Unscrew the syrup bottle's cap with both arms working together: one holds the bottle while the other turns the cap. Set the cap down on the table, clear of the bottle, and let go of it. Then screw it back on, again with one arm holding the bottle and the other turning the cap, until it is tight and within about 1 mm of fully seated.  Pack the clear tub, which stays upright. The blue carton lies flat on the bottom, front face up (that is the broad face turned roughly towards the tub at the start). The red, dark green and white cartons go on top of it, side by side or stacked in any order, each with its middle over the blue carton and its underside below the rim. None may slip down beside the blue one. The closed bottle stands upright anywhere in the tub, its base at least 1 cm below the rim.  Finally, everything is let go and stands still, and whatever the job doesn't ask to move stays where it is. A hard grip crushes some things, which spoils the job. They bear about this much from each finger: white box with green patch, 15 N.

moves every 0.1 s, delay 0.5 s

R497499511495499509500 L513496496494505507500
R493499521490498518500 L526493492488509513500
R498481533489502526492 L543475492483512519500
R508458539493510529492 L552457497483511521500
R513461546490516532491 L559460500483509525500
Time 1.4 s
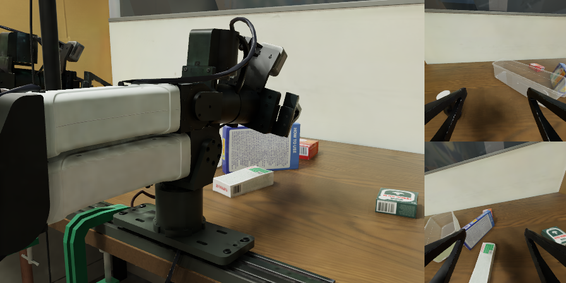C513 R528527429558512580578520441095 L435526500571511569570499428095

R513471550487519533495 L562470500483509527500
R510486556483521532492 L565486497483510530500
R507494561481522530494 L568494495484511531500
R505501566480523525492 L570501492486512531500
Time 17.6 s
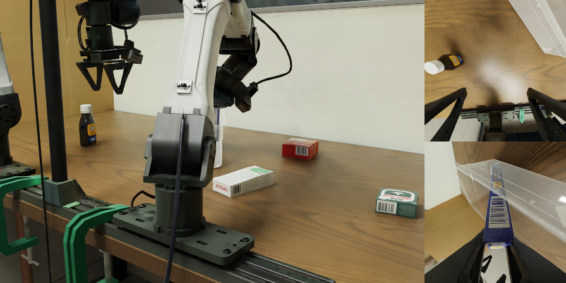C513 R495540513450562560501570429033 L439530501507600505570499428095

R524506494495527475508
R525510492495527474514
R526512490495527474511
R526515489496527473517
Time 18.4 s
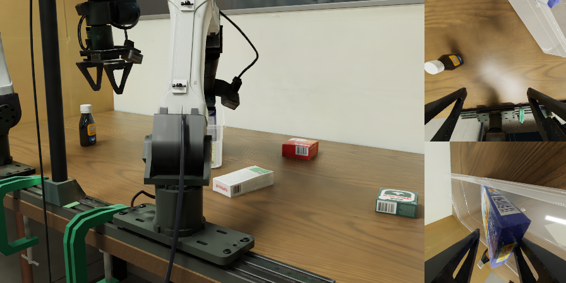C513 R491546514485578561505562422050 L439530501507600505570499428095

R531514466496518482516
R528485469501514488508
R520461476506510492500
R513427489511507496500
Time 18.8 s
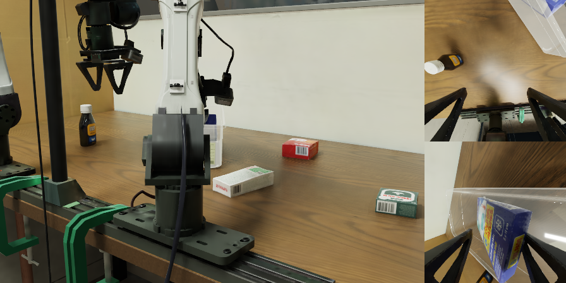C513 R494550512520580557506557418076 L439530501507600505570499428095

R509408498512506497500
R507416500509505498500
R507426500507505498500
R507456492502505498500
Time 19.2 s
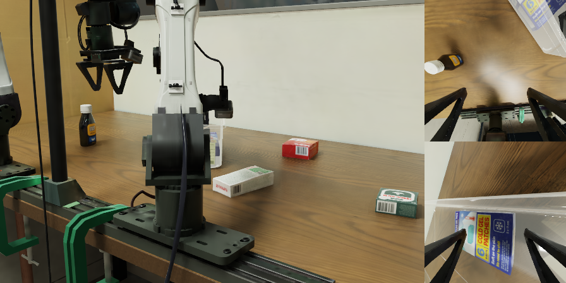C513 R499558505539579547504550413095 L439530501507600505570499428095

R507477490500505498500
R513483482500506499500
R518477477502508501500
R529466461502511502500
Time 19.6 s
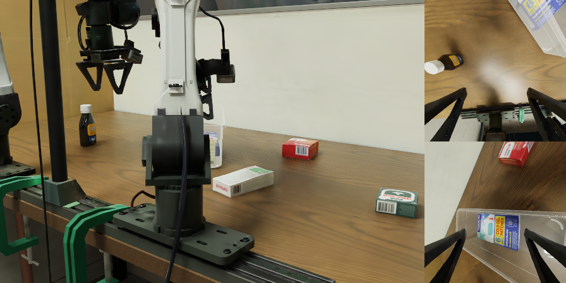C513 R500536503541576550504553416095 L439530501507600505570499428095

R538460447501514504500
R547464434498516505500 L511500493
R547470430496516506500 L522500486
R546479428492515507500 L542501475501500499500
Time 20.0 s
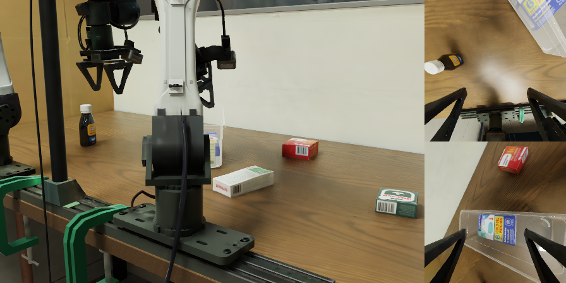C513 R501531500542578546504549413095 L439530501507600505570499429095

R546483428491515507500 L555501468502500499500
R549489429490513507500 L562502464503498499494
R552491430490511507500 L563502464504496499494
R554495432489509507500 L561506462505495499494
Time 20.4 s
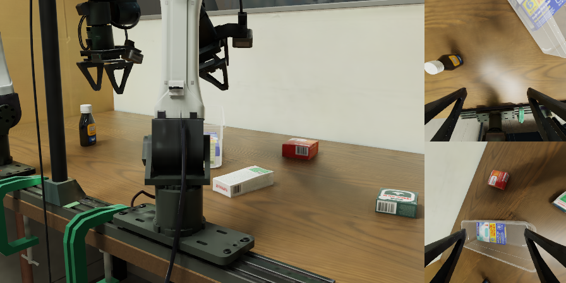C513 R511518484544581539493546411095 L441530500507600505570499428095

R555499434488507507500 L559509460505494499500
R556503441489504508500 L555514457505494499500
R558504446491502508500 L554516456504494498500
R560507452491501507500 L551520454504495498495
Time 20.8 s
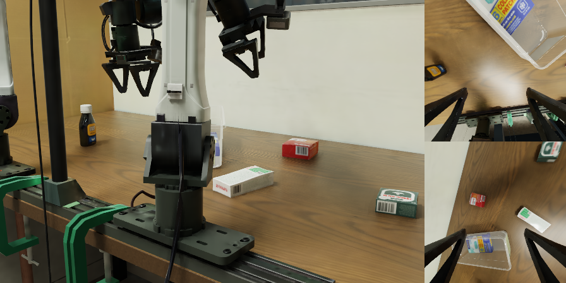C513 R527512461543588521475534409095 L460530489509599506565499424091

R561514455490500508500 L549523452504496497495
R557524456490500510500 L547526450504496497500
R553531456490500510500 L546528449504496497500
R532549462491499511500 L545527452504497496500
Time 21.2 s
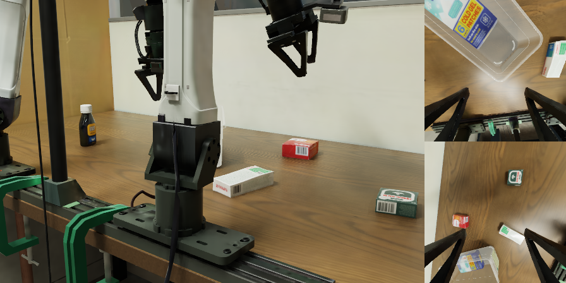C513 R544512441537593505462520410095 L478533476511599509564500424087

R514565469492499510500 L544526454504497495500
R499576479494499508500 L534520464504497496495
R493582483495500508500 L526515474504497497495
R498566490498501503500 L513508487504497498500
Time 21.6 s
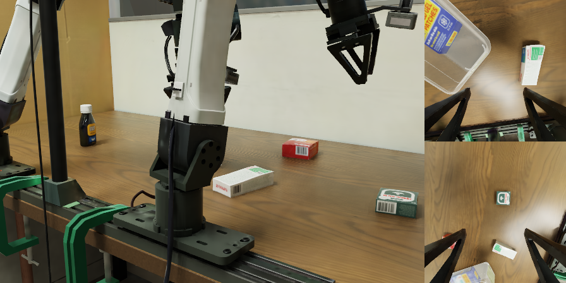C513 R568517424528596494455507411095 L498541457515598512564499424083

R505550493500502499500 L504504496504498499500
R504529493 L498503500503498501500
R498518490 L498503499503499501500
R495513488498502503500 L498503499
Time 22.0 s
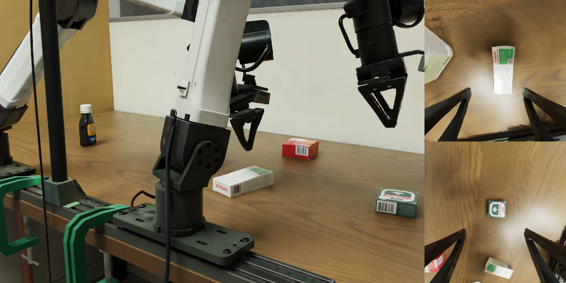C513 R575533417523597489456500410095 L511549443519597513564498423080

R496511488498502502500 L497504499
R496511488498503503500 L497504498
R496511488498503503500 L498504498
R497508491499502502500 L499503499
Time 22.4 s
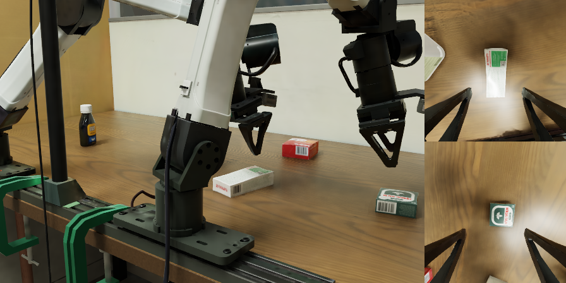C513 R577549419526596491457503410095 L515550440521597514566497425078

R497506495
R499503498
hold
hold
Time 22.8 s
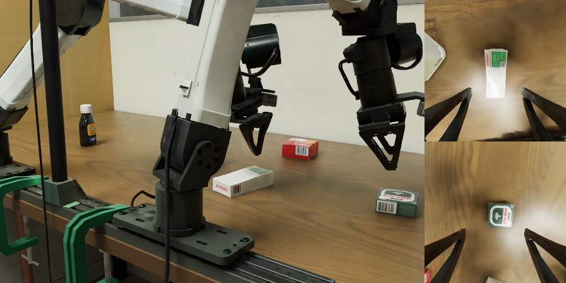C513 R577550418525596490457502410095 L515550440521596516566498425078

hold
hold
hold
hold
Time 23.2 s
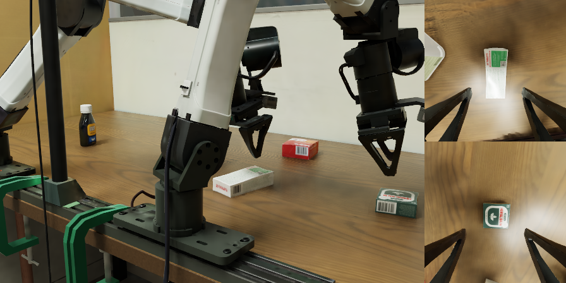C513 R576552416523597489456500410095 L515551439521596517566499425078

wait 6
R499515497499502502500 L499513504500501502500
R498530493498504503500 L498528508500501503500
R499541491497504504500 L500541509500501504495
R502543491498503503500 L499554510500501505495
R507532494 L498550511500501505495
R508523497500501499500 L498540512500501504495
R507510500501500498500 L498524509500501503495
R505503502 L497515507499501502495
R502500501500499499489 L495513506499501502495
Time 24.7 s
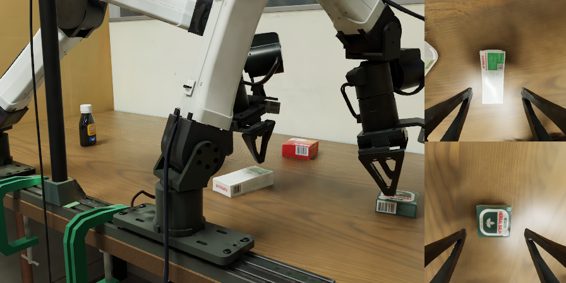C513 R577561414521597488454499411095 L518556439523596517566497425075

R502501501500499499489 L495513506499500503495
R501499501500499499478 L493511506500500503495
R500498501500499500483 L493509506499500503495
R499497502500499500473 L492509506499500503495
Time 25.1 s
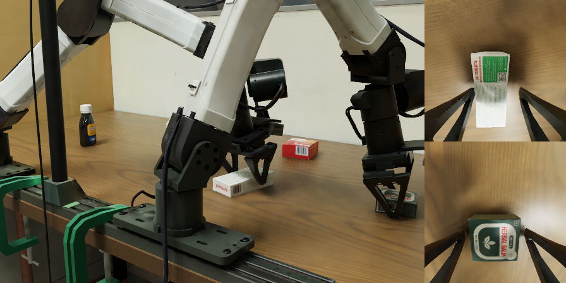C513 R579569413522597488452500412095 L519565440522596517566498425068

R499497502501499500481 L492508506499500503495
R499496503501499500486 L492507506500500503495
R499495503501499500486 L492506506500500503495
R499495503501499500486 L492507506499500503495
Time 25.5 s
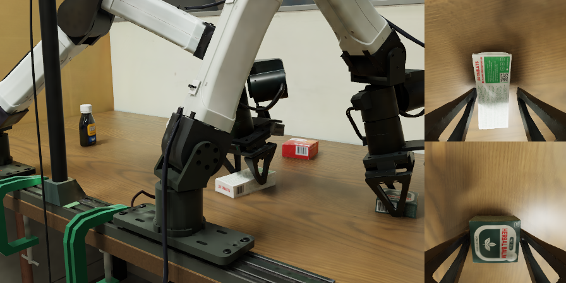C513 R580569413523597488452500412076 L520565440523596517566497425062

R499495503 L492507506499500503495
R499495503 L492507506499500504495
R499495503 L492506506499500503500
R499495503 L493506505499500503500
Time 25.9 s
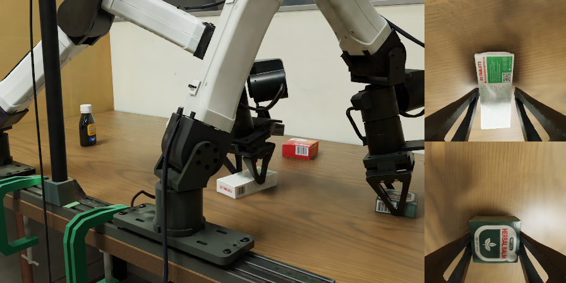C513 R580569413523596487452500412062 L520565440523596517566497425055

R499495503 L492507505500500503509
R500495503 L497489504499500501500
R500495502 L502472503499500499500
R505481504501500498490 L507447502499500496500
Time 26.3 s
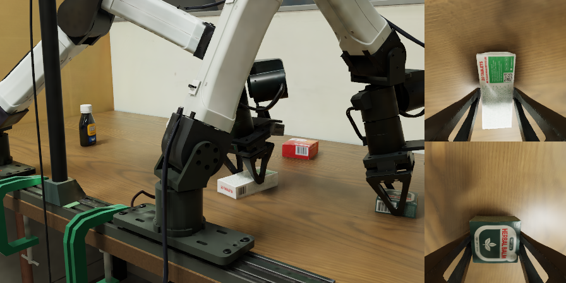C513 R580569413523596487452500412062 L520565440523596517566497425050

R509468505502500496490 L517422498498500491500
R505454517502488494490 L520417496498501489500
R499445530501476493490 L515424496498501490500
R484453542499462497490 L501445510499497495500
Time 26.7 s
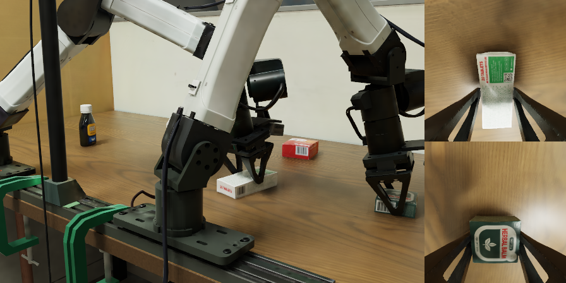C513 R580569413523597488452500412062 L519565441521596517565498424050

R475466550499453500490 L493460524499493497500
R472477552499448501490 L492461545499485494500
R472480554499446500490 L494450560499480489500
R471477555500445499490 L490443570499476487500
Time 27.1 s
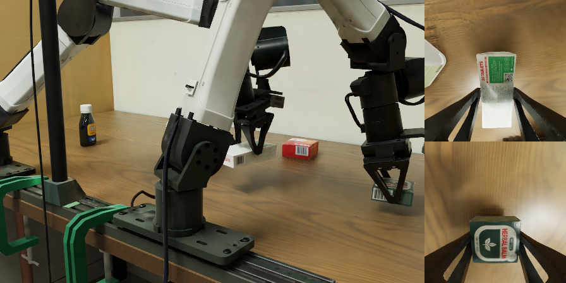C513 R577561414521597489457499410062 L519549442520597517566500425050

R469475555502444498490 L486443573500474488500
R468474554503444497490 L478459574500472492500
R466474553504444497490 L476470574501471494500
R463474553504443496490 L471483572501471496500
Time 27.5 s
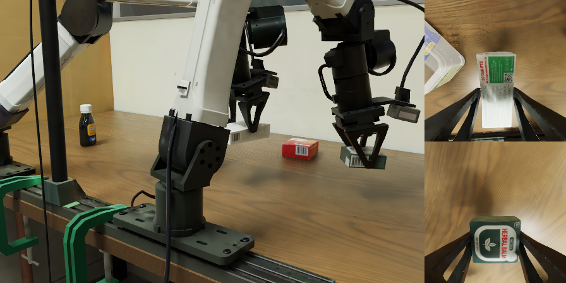C513 R567552428521598498502498400062 L516541452517597518572501431050

R461474553505443496490 L466492570501471498500
R460474552505444495490 L464501565501472499500
R460474551506444495490 L466508562502474500500
R464479542505452497490 L476504549503479499500
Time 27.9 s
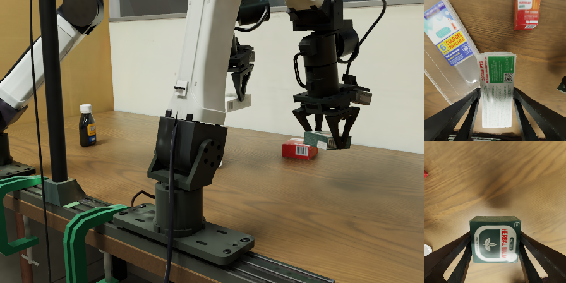C513 R556548442517598508549498413062 L512531474516596521586497450050

R469486534504460499490 L484500538504484498500
R482496522502475500490 L494497521504490497500
R492502515501486501490 L499497509503495498500
R498505510500493501490 L501496503503497499500
